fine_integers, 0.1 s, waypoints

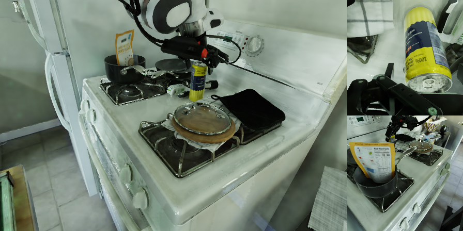R 730 109 120, 45 14 -88, -29 96 0, 88. Camera 222 -372 353, 54 65 -53, 79 -61 5
73025,10941,11982,-3883,26238,1039,8795

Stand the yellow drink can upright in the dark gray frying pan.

72838,10941,12150,-3882,26226,1048,8421
